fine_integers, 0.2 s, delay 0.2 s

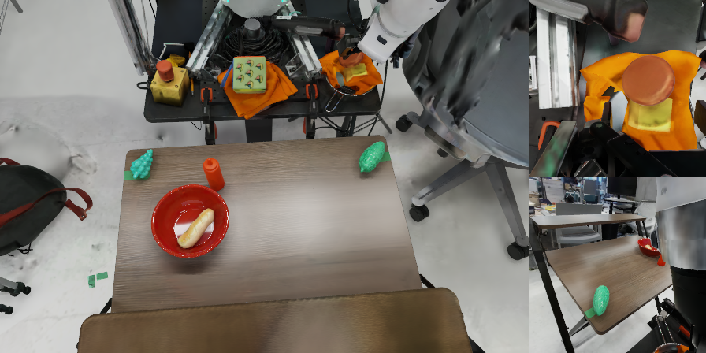R 218 255 96, -41 -12 -90, -21 98 -3, 77. Camera 915 12 816, -45 1 -89, 1 100 1
21751,25513,9625,2761,-26900,1059,7684

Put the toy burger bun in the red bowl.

19919,25698,9552,3399,-26511,863,7713
